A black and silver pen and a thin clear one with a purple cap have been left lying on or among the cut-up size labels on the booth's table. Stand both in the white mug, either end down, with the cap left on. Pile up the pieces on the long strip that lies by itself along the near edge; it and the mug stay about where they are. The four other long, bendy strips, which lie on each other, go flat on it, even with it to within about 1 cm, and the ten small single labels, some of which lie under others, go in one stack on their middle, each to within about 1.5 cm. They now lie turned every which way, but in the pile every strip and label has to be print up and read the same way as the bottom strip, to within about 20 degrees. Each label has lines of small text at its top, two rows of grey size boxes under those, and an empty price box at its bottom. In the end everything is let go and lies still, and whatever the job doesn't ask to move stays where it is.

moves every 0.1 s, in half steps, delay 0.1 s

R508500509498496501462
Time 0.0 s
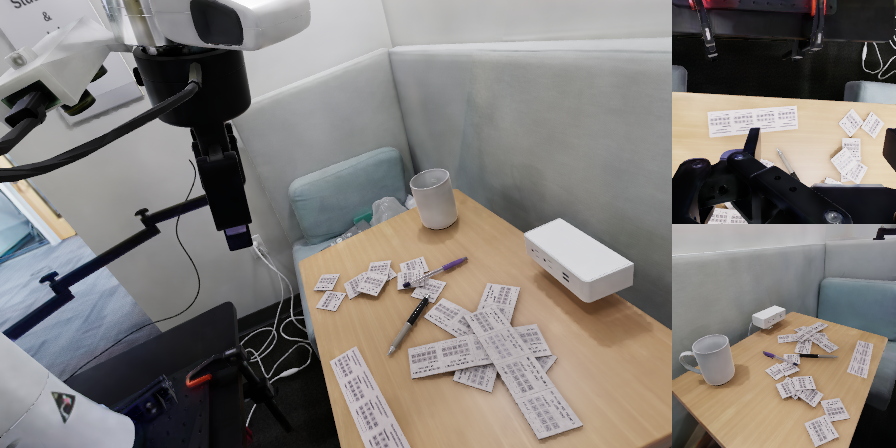C529 R457536326465592515473475593088e373425296

R515500519497492503462
R540508545490482503465
R563516570484472506475
R584548589478464508485
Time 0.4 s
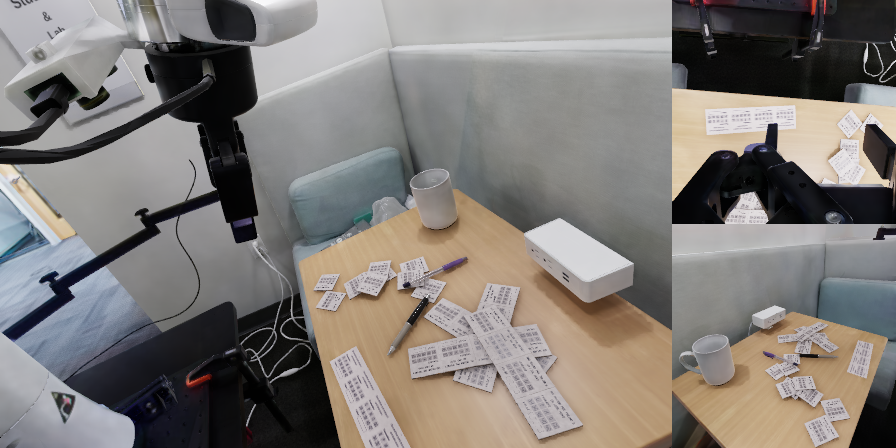C529 R460536331464593511467476591055e379425299

R598578598473458512495
R605624600470458511500
R611656600469458510500
R614682601471458509500
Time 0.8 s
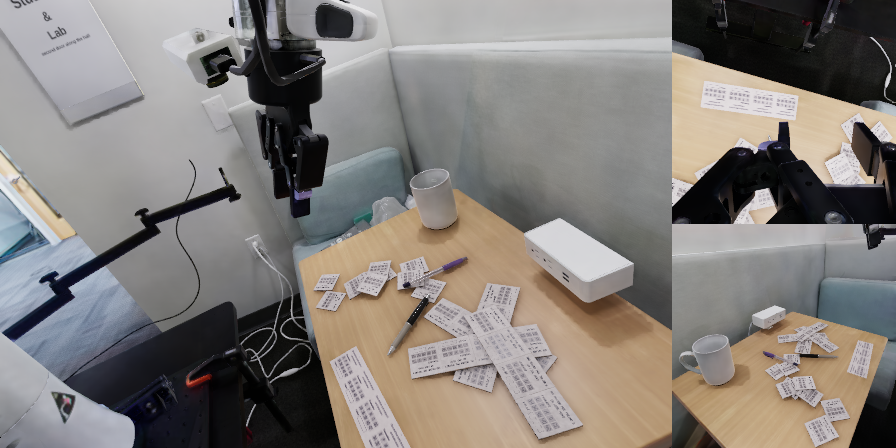C529 R471549346461592492449485585050e400429312

R615696602469458507500
R614698601471460506500
R610696599471462503500
R594688580477470501500
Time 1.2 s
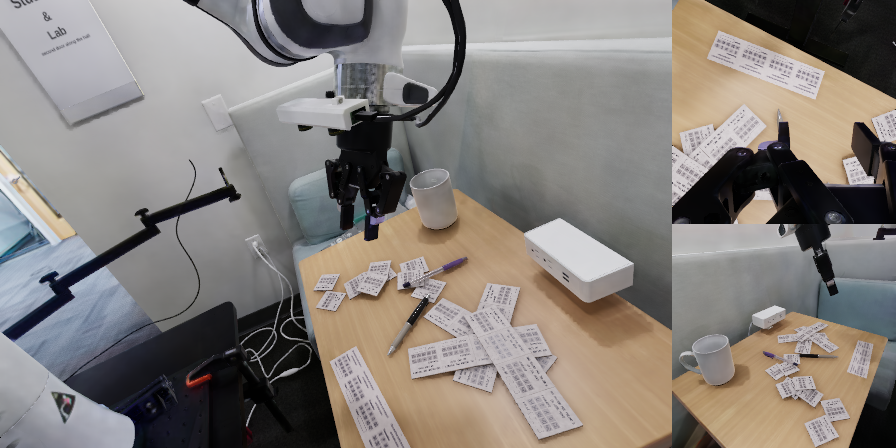C529 R483576360462588472432494573050e424444330

R579680565482478500500
R557664538487488497500
R543650521492494496500
R532630510495498497500
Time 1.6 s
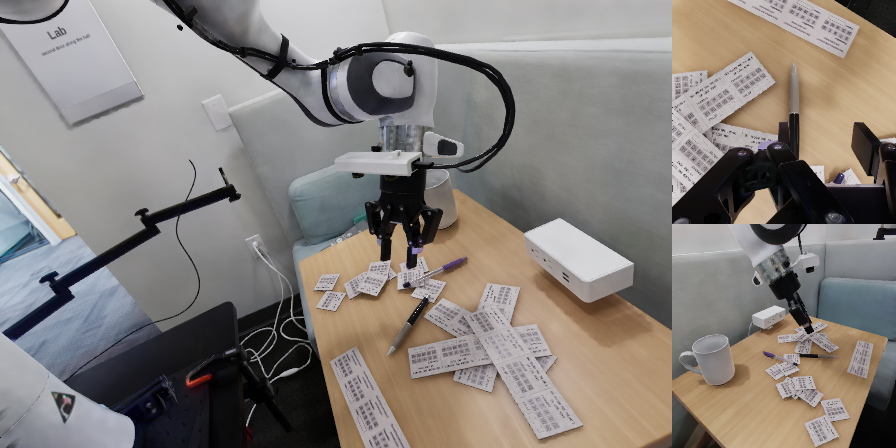C529 R490599367464586463425498566050e437463342

R525614505
R522594505
R523580502
R521558501
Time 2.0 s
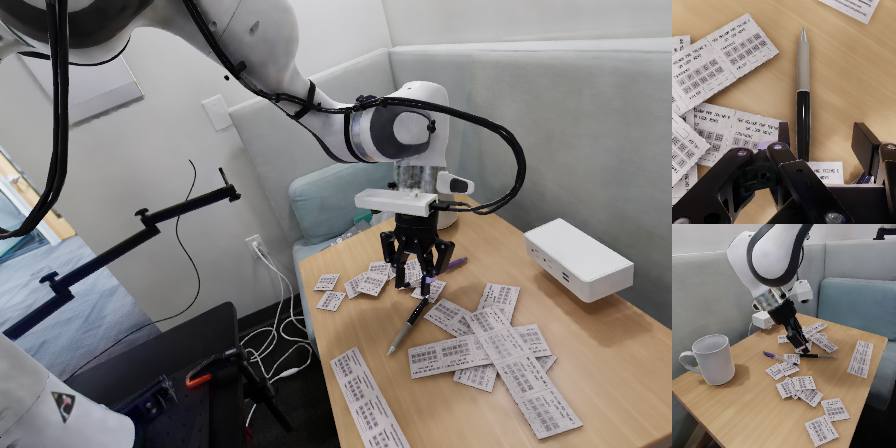C529 R491618368464585462425498566050e442476346

R518540500
R517526499
R517516499
R516514497
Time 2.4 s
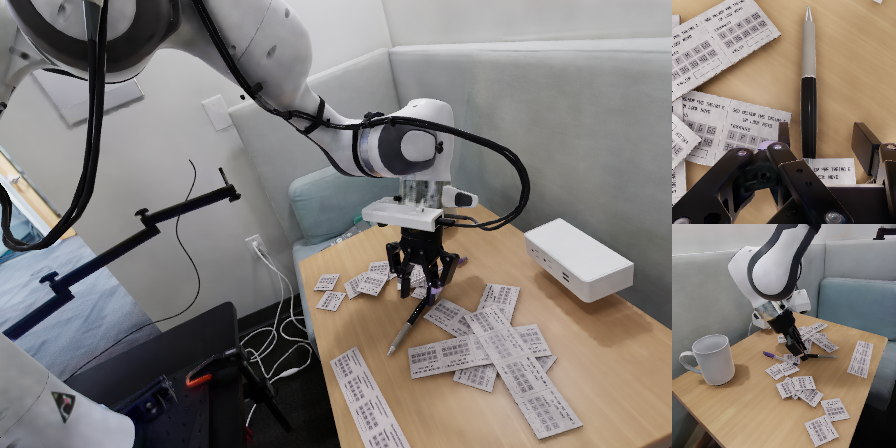C529 R491623368464585462425498566050e444481347

R514512499
R513510497
R512508495
R512508495
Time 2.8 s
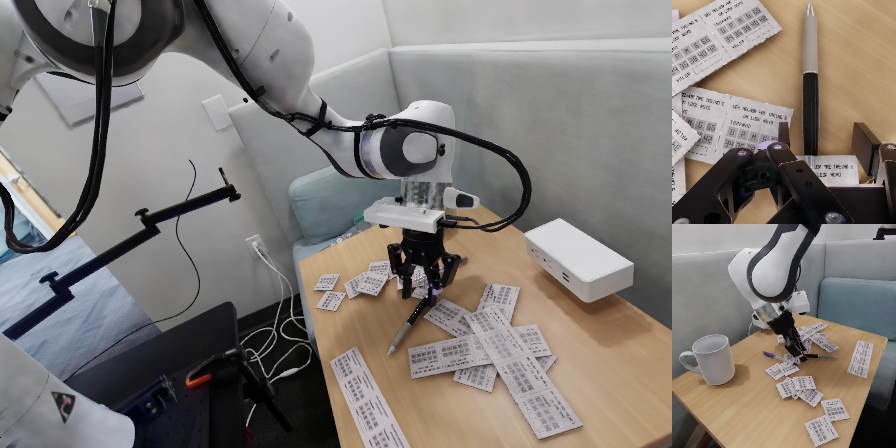C529 R492623368465585462425498566050e444482347

R512506495
R510506497
R506504498
hold
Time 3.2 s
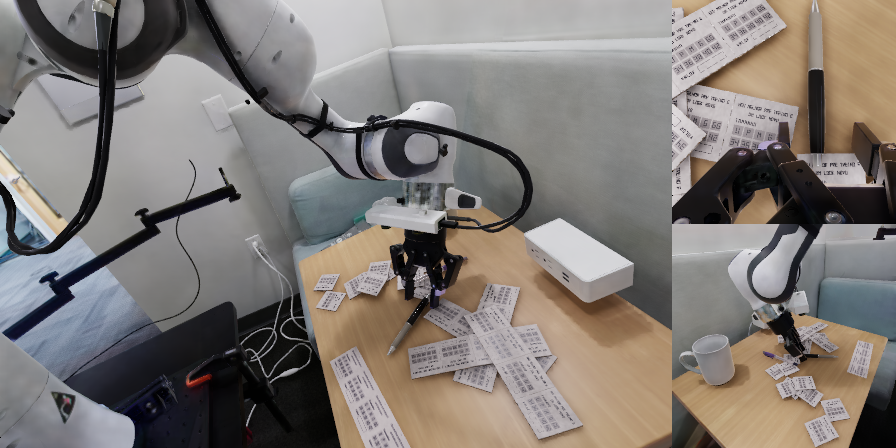C529 R493624367465585461425500566050e444483347

hold
hold
hold
hold
R497500500500500500460
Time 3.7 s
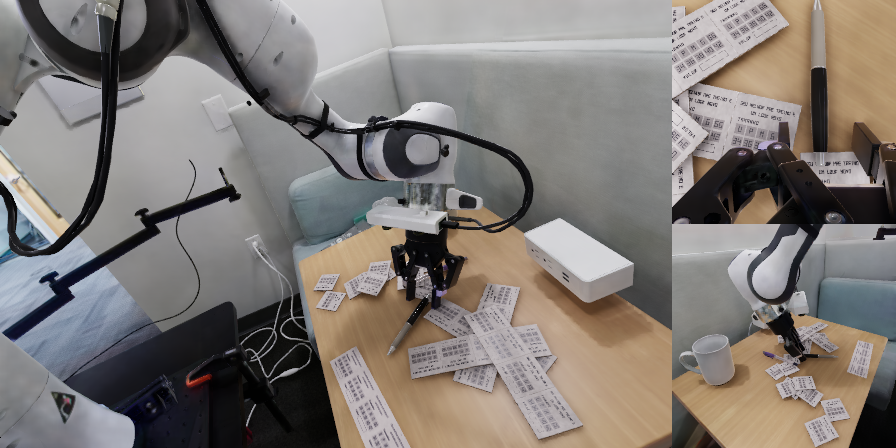C529 R493624367466585461425500566050e444483347

R497502497500500500460
R497502497500500500460
R497502497500500500464
R496502498501500502474
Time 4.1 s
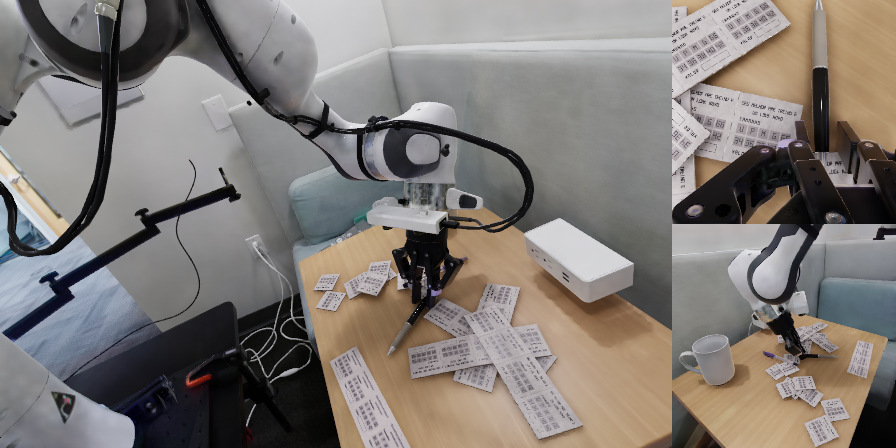C529 R494624367466585461425501566016e444483347

R494502499501500502484
R494502499501500502490
R494502499501500502490
R494502499501500502490
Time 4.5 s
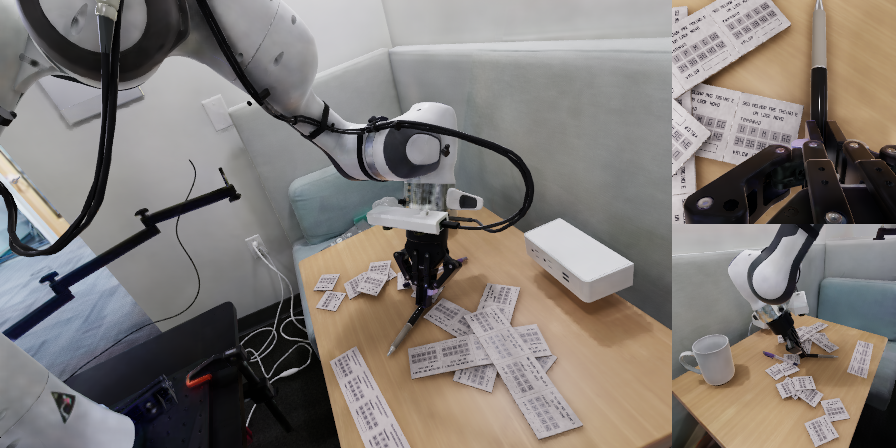C529 R493625367466585461425500566010e444481347

R494502499
R494502499
R494502499
R494502499
R494488499
R494476499
R498432510504500499490
R504386520509498495490
R514332545515496487490
R519292564522494482490
R520280584531492477490
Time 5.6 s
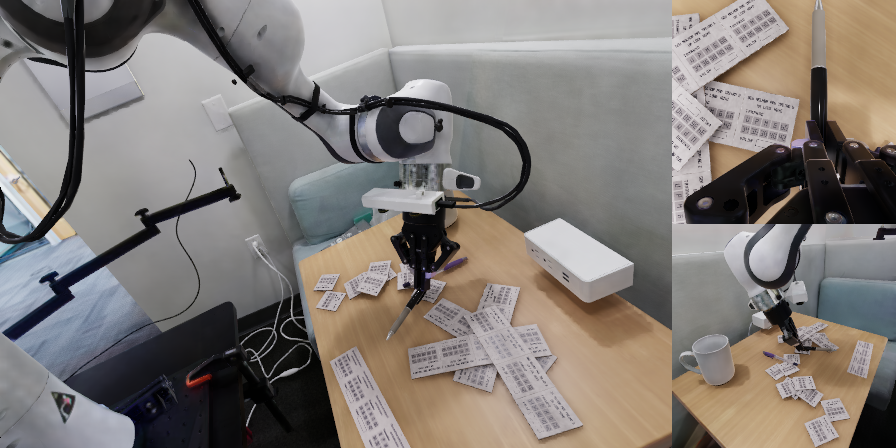C529 R497610372471589465425501566010e440472345

R518284594535490474490
R514320599540490473490
R513354598541488471490
R513396595543488470490
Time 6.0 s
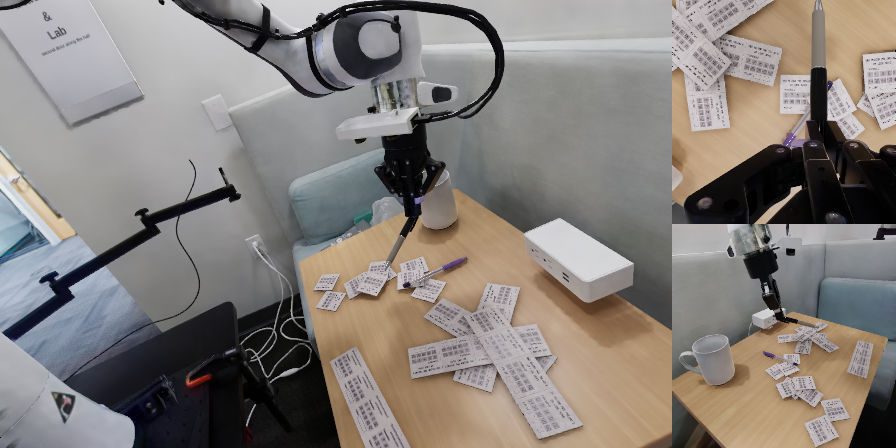C529 R503581389487597482422501563010e432455340

R515422594543488470490
R515438591541488471490
R517442590542488473490
R520442587544488472490
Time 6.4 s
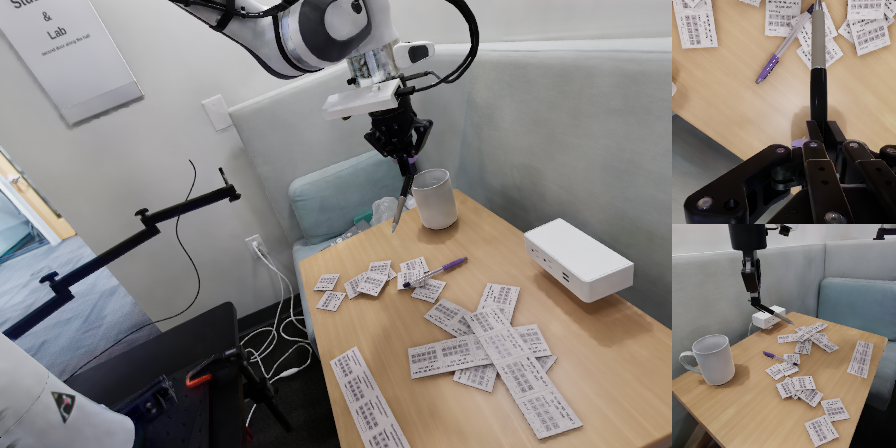C529 R508573404504600503420501559010e427448337

R520442584544488472490
R521444579544488472490
R521446576542486473490
R521450573542486473490
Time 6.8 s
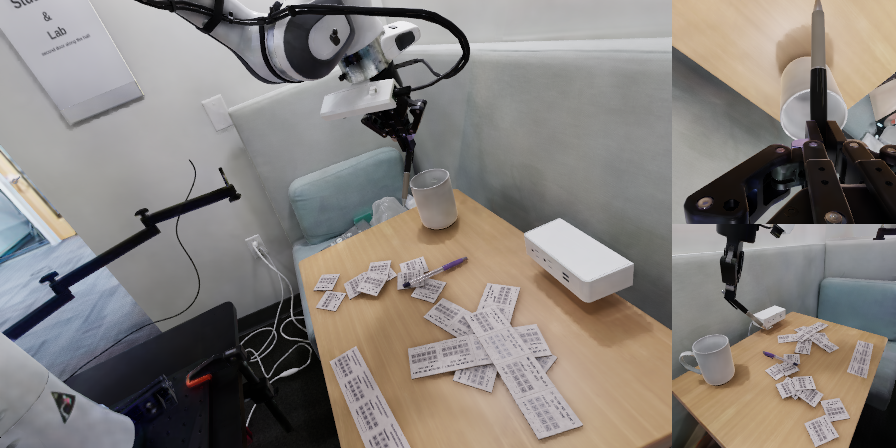C529 R512567419518595527417500556010e426446335

R523454572542486473490
R524462571542488473490
R527472568541488474490
R528482560536490478490
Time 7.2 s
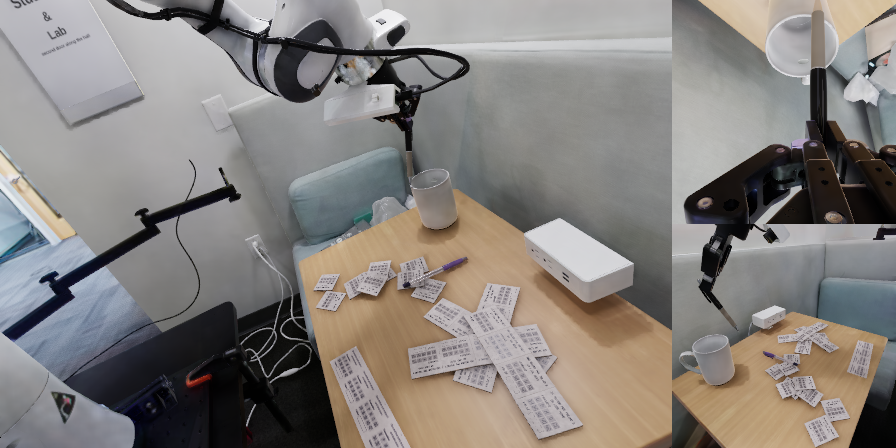C529 R514561428528585546415500552010e429448332

R529486554533490480490
R527504542526492484490
R524520535521494488490
R519556526512496493490
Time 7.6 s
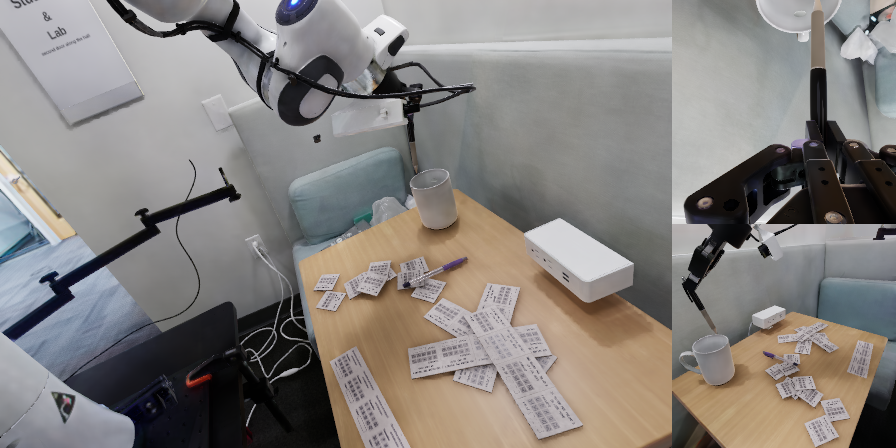C529 R517561435533573560413500549010e439455327

R517584520508496494490
R514604514505496496490
R513614513505496496490
R516606510503496495490
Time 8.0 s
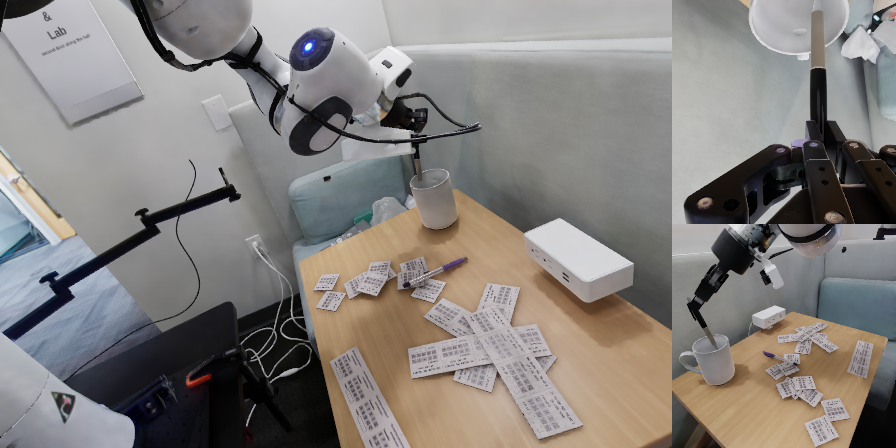C529 R516575435533571562413499549010e446465327

R518598509503496495490
R520578509502496496490
R520560509501496494490
R522538511501496494490
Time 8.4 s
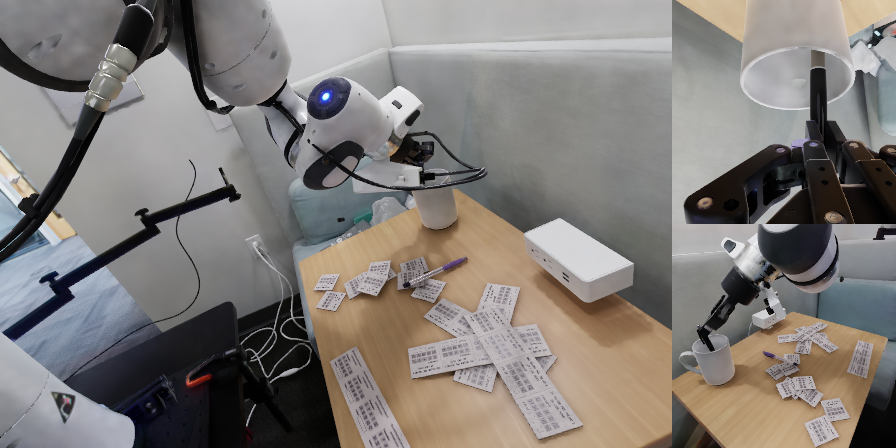C529 R515588435533571562413498549010e451475327

R520522509501496494490
R520508509501496494490
R519502508498496494490
R516498507498496494490
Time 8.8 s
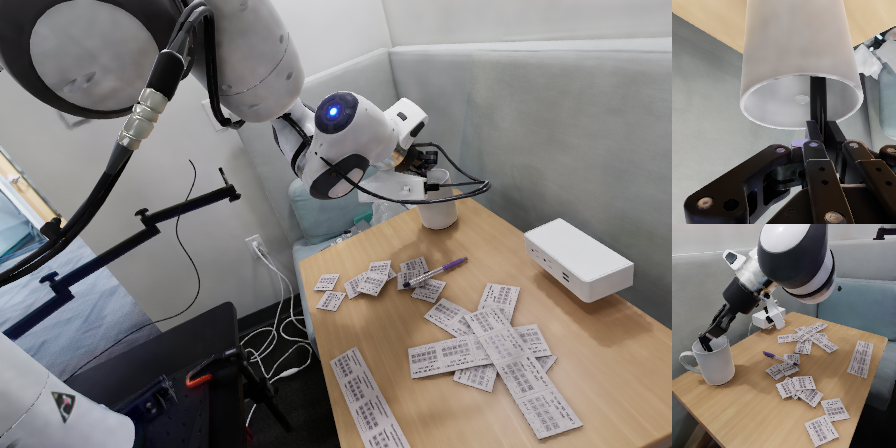C529 R516592435533570563413498549010e453480327

R515498506498496494490
R514498507499496496490
R512498505499496496490
R511500507
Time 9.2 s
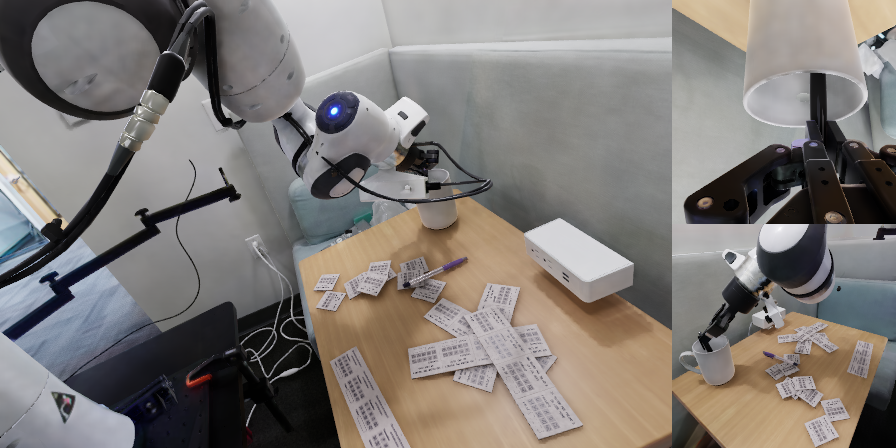C529 R517592435534570563413498549010e453480327

R507502505
R503504503
R500504503
R498504501
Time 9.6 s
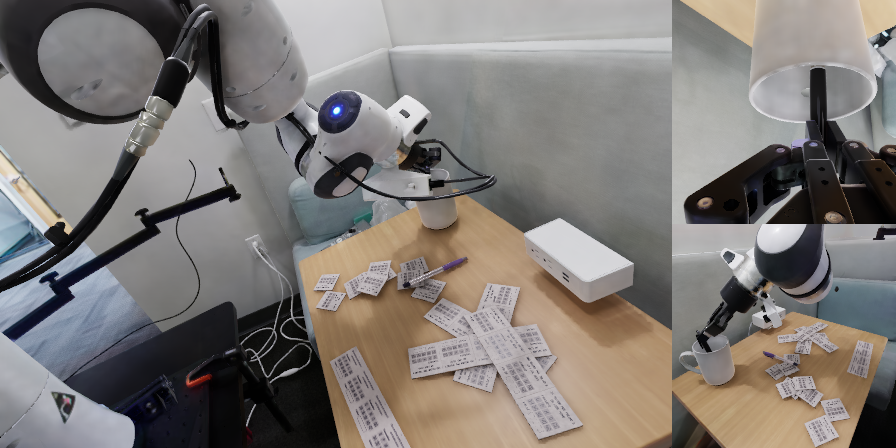C529 R518591436534569564412500548010e453481327

hold
hold
hold
hold
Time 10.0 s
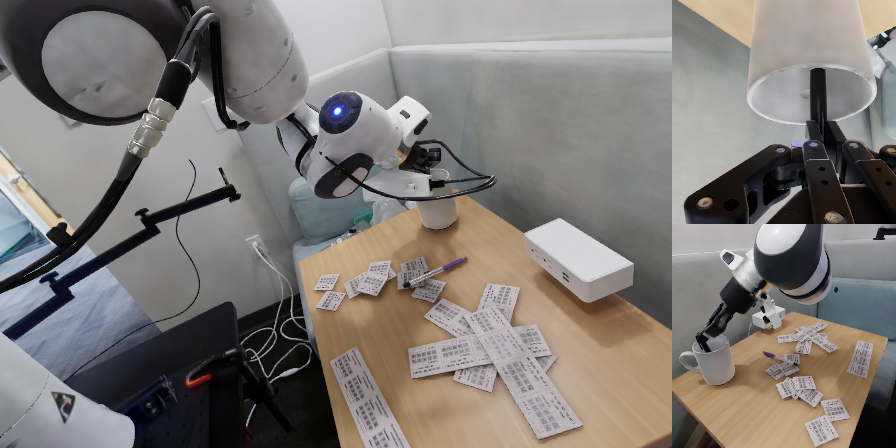C529 R518592436534569563412500547010e453481328

hold
hold
R499498498500500500540
R499498498500500500540
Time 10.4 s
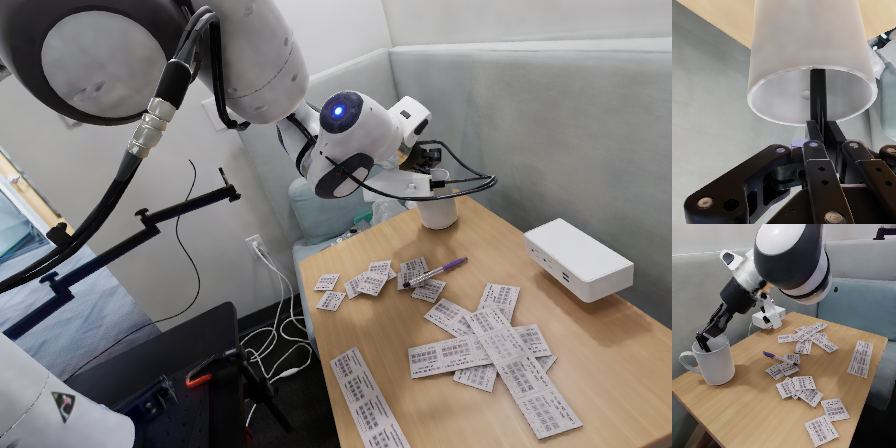C529 R518592436534570563412500547011e453481328

R499498498500500500539
R499498498500500500529
R499498498500500500520
R499498498500500500510
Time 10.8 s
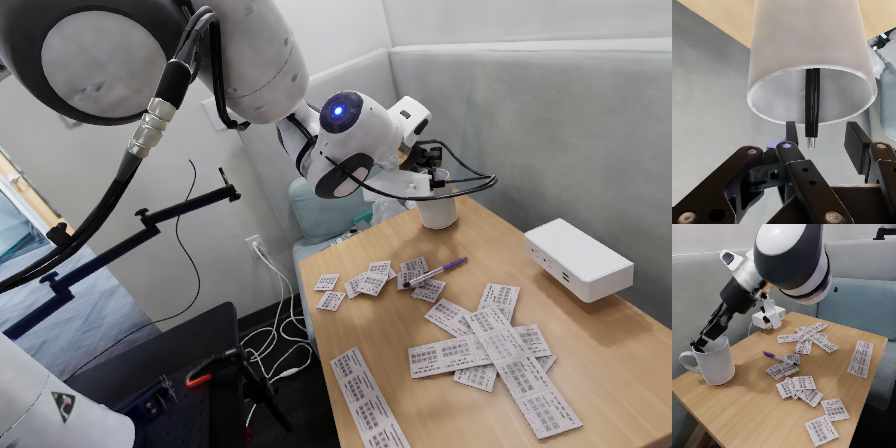C529 R518592436534570563412500547049e453481328

hold
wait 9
R500490497
R499480496498502501500
R498472488493506504500
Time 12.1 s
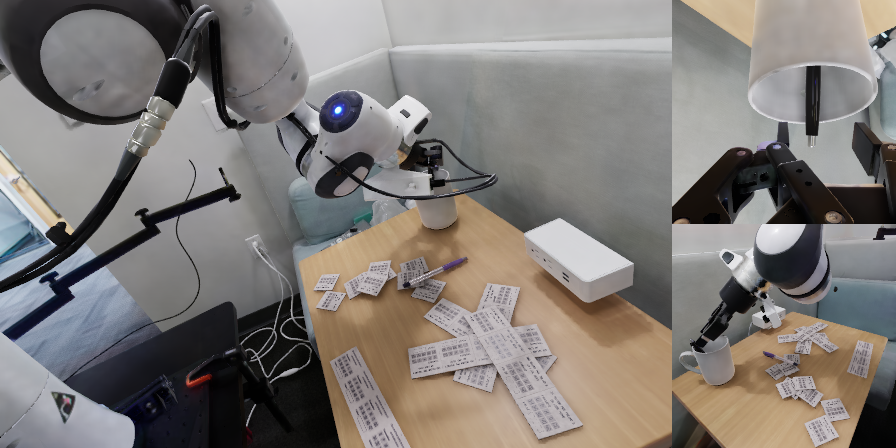C529 R518591436534569563412500547050e453480328

R495466478486510509500
R494472461476518518500
R491476451467526522500
R490480441459532529500
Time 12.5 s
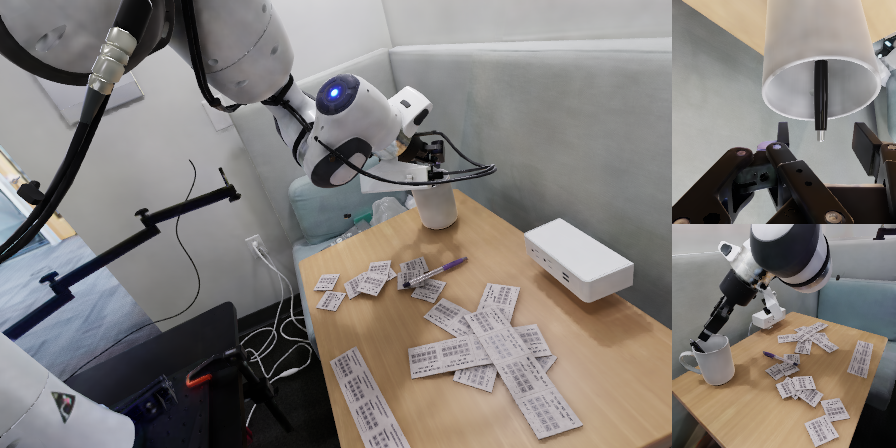C529 R519590431533577554415500552050e445471334

R488478438457536530500
R484480436458538534500
R484490436460540536500
R484504436461540540500
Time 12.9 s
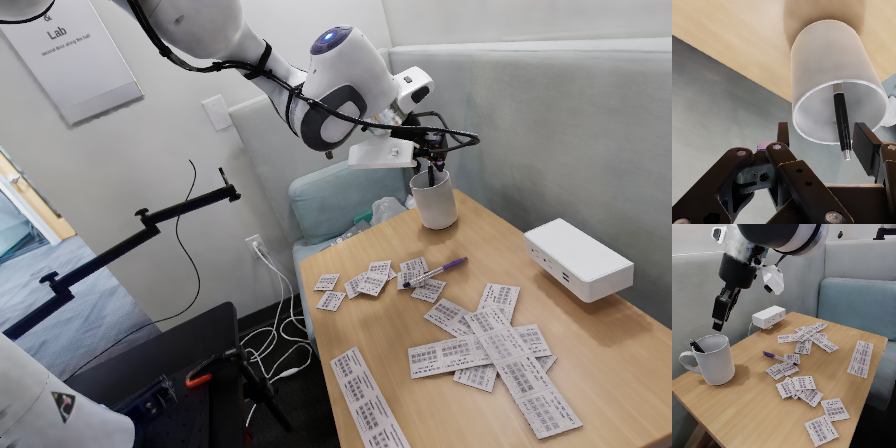C529 R519586421528591532424500565050e431460347

R488516438462538542500
R492524440463536543500
R496528441463534543500
R498558447466532546500
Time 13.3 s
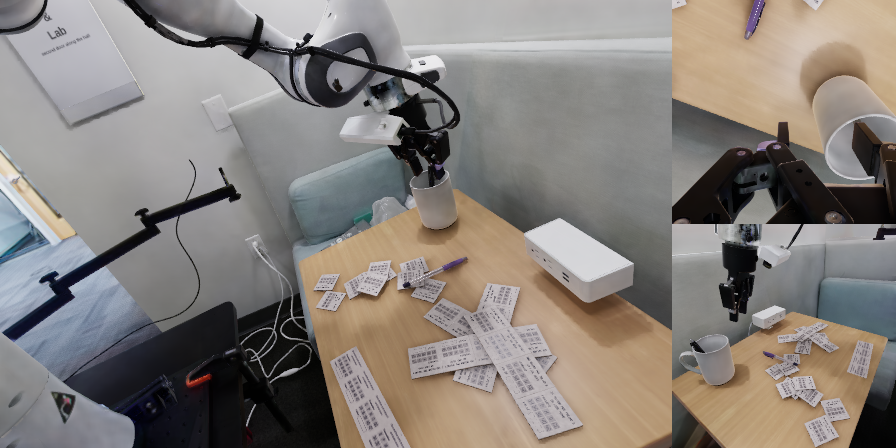C529 R516584408510599510439499580050e425457351

R500588453466532546500
R503628459470530548500
R505658459473530548500
R506672466478528546500
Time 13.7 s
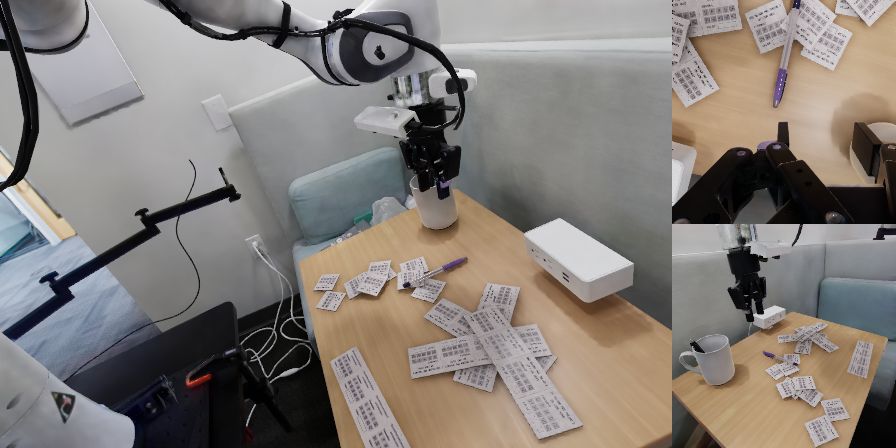C529 R515590396486599493456500590050e431466353

R505676478484526544500
R502664499492520538500
R500650513499516530500
R499622530504510520500
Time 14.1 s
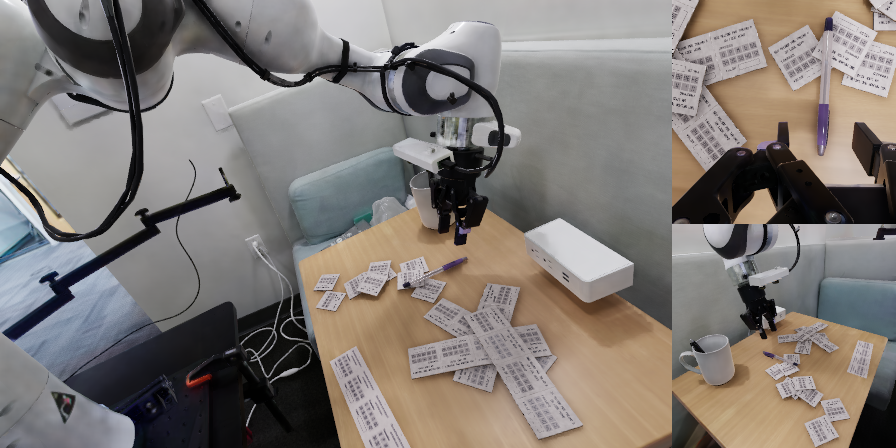C529 R516611385463592484470504595050e443491352

R495598538506504513500
R493572542509502508500
R490554542509500505500
R488542539509500505500
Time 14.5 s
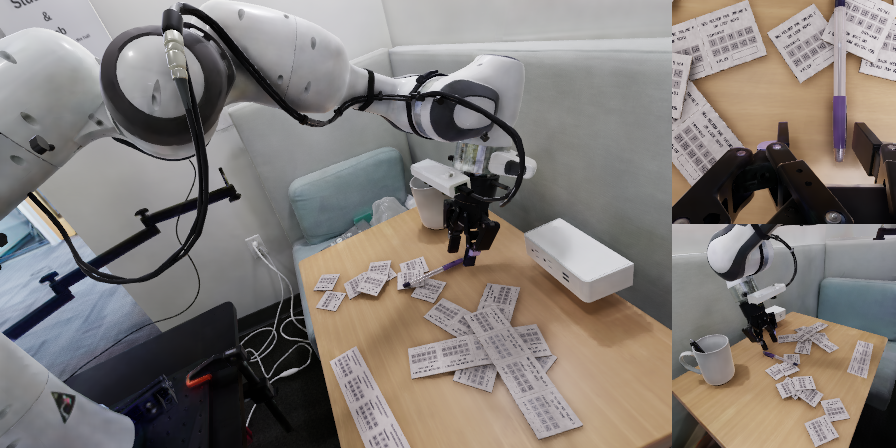C529 R517620385461590484471505596050e447505350

R485538535511500507500
R483536532509500508500
R483536530509502508500
R482536528509502508500
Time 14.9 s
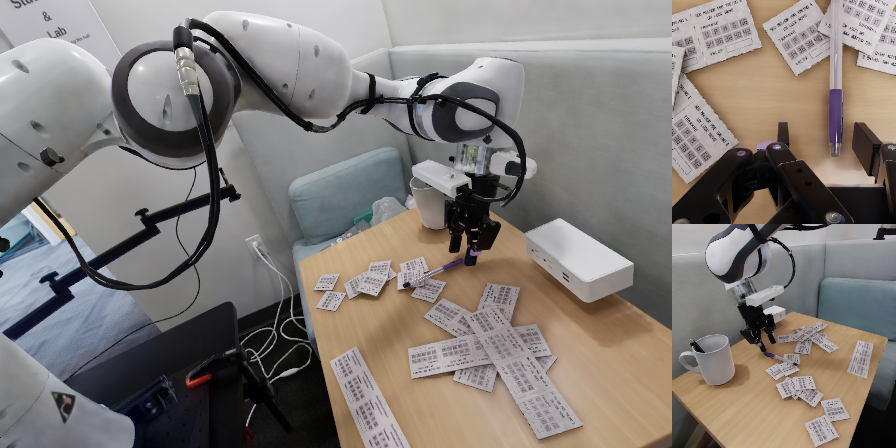C529 R518621386461590484471505596050e447508349

R482534528509502505500
R479534528511500507500e501532494
R479532528511500507500
R483528524509500505500
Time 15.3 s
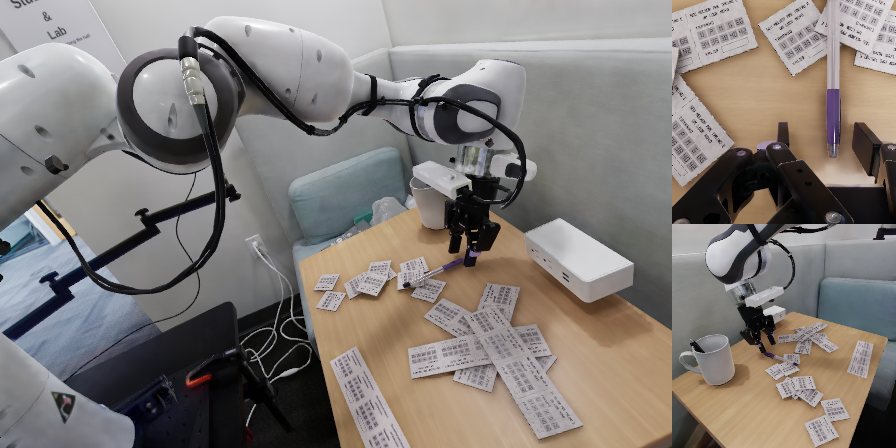C529 R516623387459590485472503596050e447510349

R493520516507500502500
R499508508
R504500505
R505496503
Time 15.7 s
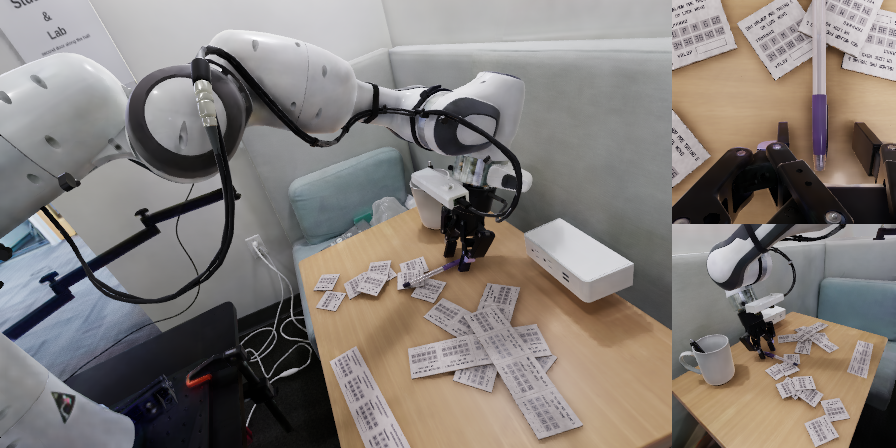C529 R515626389457590488473500596050e447513348

R504496502
hold
hold
hold
